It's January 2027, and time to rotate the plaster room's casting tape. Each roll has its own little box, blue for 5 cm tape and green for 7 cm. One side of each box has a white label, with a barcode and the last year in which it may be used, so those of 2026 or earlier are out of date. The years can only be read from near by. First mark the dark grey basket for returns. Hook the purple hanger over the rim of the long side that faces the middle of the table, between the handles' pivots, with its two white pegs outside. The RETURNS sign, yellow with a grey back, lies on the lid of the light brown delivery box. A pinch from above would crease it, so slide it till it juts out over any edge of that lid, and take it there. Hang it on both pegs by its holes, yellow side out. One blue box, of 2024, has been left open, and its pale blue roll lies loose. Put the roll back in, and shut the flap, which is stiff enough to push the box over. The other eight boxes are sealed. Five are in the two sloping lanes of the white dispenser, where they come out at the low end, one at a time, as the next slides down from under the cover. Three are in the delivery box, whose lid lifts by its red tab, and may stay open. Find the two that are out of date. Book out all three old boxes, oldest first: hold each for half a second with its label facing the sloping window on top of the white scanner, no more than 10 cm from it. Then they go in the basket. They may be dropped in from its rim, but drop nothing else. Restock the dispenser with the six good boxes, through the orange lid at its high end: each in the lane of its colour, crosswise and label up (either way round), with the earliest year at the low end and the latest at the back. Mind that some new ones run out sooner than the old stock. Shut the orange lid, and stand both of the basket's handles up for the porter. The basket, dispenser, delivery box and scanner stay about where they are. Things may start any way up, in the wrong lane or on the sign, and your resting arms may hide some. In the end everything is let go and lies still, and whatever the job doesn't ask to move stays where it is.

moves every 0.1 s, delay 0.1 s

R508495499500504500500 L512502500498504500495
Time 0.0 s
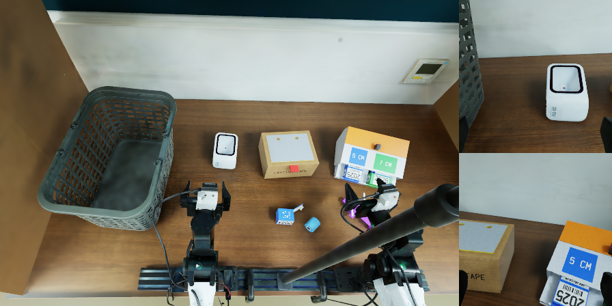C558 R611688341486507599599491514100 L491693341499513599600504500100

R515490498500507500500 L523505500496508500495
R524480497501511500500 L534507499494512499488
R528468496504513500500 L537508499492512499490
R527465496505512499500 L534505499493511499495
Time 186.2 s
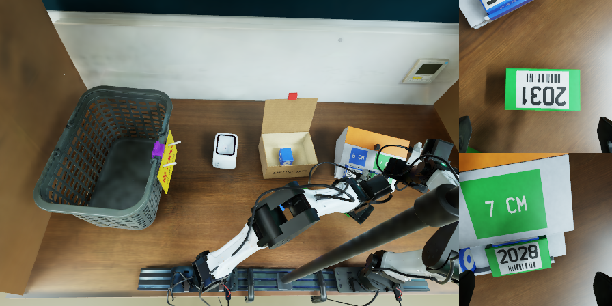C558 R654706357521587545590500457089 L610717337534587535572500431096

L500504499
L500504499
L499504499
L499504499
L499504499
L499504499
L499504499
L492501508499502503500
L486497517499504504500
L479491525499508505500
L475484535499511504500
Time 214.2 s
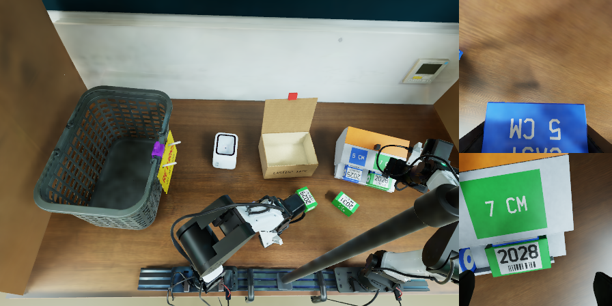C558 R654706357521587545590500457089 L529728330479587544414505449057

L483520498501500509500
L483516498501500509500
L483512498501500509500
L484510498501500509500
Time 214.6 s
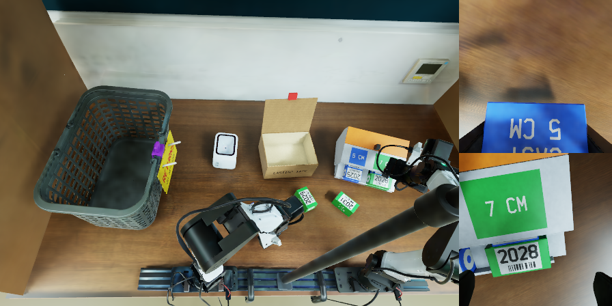C558 R654706357521587545590500457089 L529731330479587545414506449057

L484510498501500509500
L484510498501500509520
L484509498501500509520
L487507498500500507511
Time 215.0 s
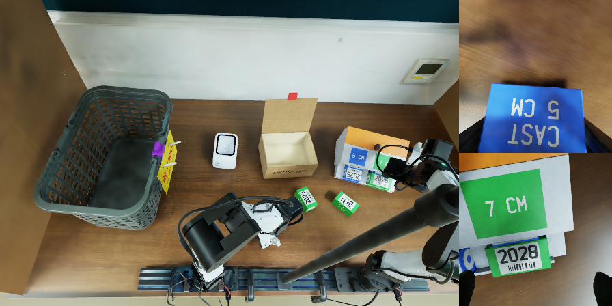C558 R654706357521587545590500457089 L528731330478586545414504449064

L492504499500500504500
L496503499
L497503499
L500497496
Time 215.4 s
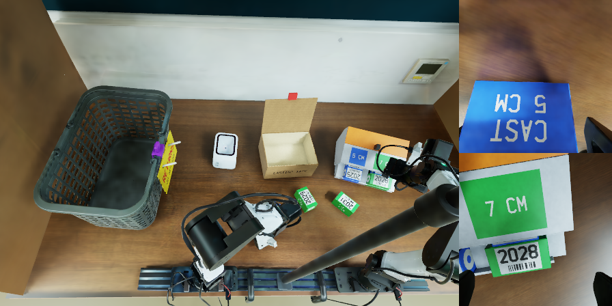C558 R654706357521587545590500457089 L525733330473584546414500449075

L503490493
L506484493
L510478496501499497500
L516469500503498494500
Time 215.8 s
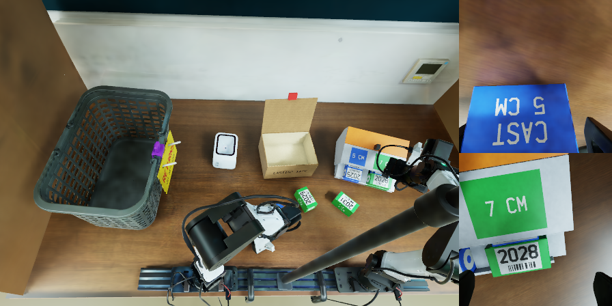C558 R654706357521587545590500457089 L523733327469584544414494450075

L518463501504498493500
L518461502504498492500
L517460502504498492500
L515471503504498492500
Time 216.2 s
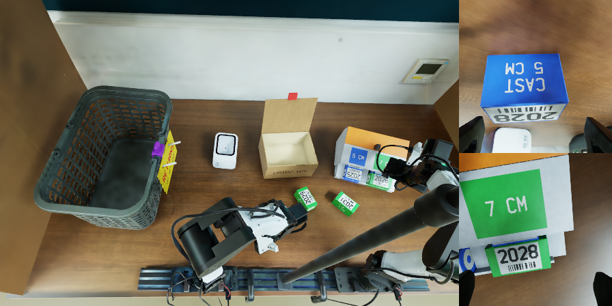C558 R654706357521587545590500457089 L524723324467584543414492450075

L514481504504498492500
L511488504503498494500
L510489504502499495500
L509489504502499495500
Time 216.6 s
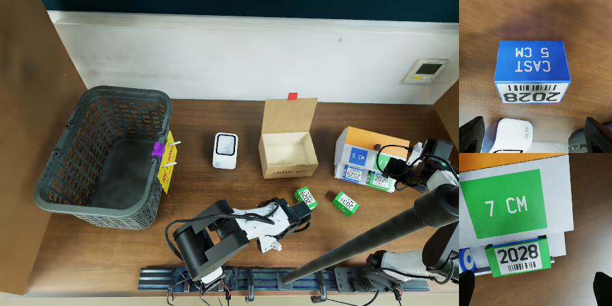C558 R654706357521587545590500457089 L526720324469584545414495449075

L509489504502499495500
L507491503502499495500
L505494501501499497500
L502498500
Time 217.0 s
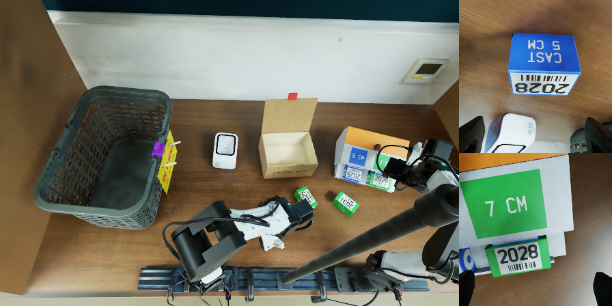C558 R654706357521587545590500457089 L527718325472584546414499449075

hold
hold
hold
R495508501497496501509
R492515502496493501509
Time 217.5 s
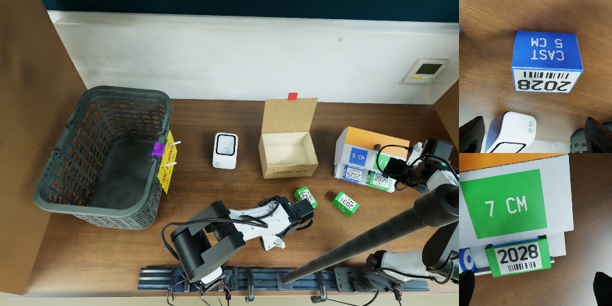C558 R654706357521587545591500457091 L528717325472584546414500448075

R489520502494491502500
R491517502495492502500
R490517502496492502500
R490516502496492502500
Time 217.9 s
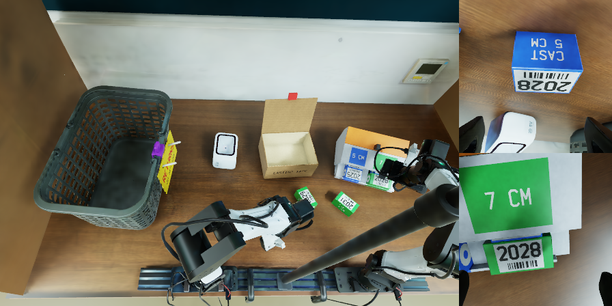C558 R653709357518589542592499462098 L528717325472584546414500448075

R489517502496492502500
R489517501496492502500
R489516501497493502500
R489516500496493502500
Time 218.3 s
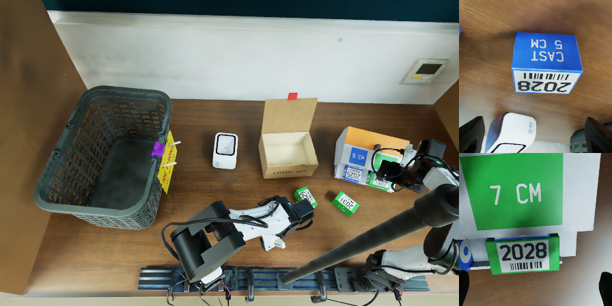C558 R652711357515590541594499466098 L528717325472584546414500448075

R489517500496493502500
R491515500496494502500
R492512499497495502500
R493509499498496502500
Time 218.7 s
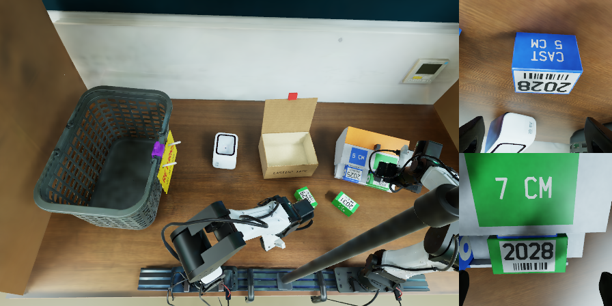C558 R651714358513591539595499470098 L528717325472584546414500448075

R493508499499497502500
R494508499499498502500
R494508499498498502500
R495506500
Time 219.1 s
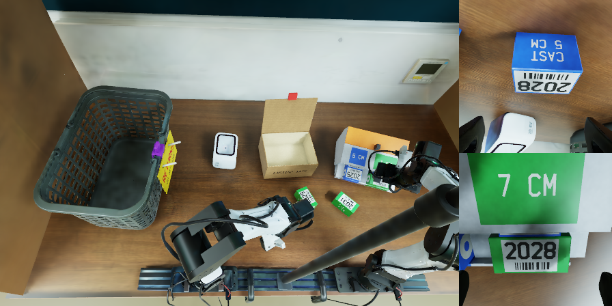C558 R650715358512591539596500472098 L528717325472584546414500448075

R496504500
R498501500
hold
hold
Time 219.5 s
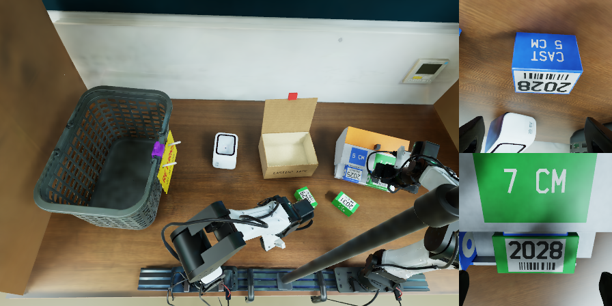C558 R649716358510592538596501473098 L528717325472584546414500448075

hold
R501506502
R502512505
R502516507
R502517506
R502517506
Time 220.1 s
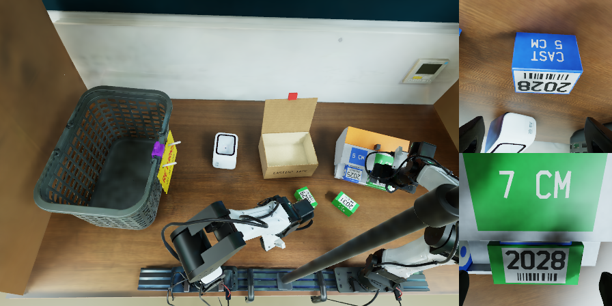C558 R650719359510592538596501473098 L528717325472584546414500448075

R503518507
R502518507
R502519507
R501512504
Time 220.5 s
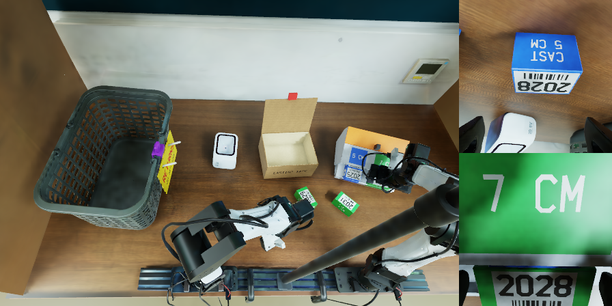C558 R650726362510592538596501474098 L528717325472584546414500448075

R501506501
R501501500501500499495
R501500501501500499495
R501500500501500499490
